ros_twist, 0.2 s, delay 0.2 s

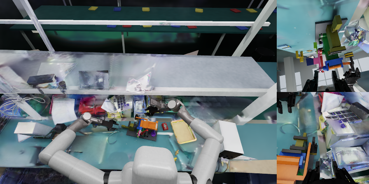R 527 -7 215, 14 78 -60, 99 -10 10, 28. L 402 237 179, 3 -81 -58, 98 -9 18, 30. Camera -52 57 1192, 63 0 -77, 2 -100 1

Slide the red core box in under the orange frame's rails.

right_twist: {linear: {x: -0.033, y: -0.192, z: -0.128}, angular: {x: 0.33, y: 0.05, z: -1.03}}
right_gripper: {position: 0.052}
left_twist: {linear: {x: -0.152, y: -0.141, z: 0.140}, angular: {x: -0.68, y: 0.25, z: 0.38}}
left_gripper: {position: 0.038}
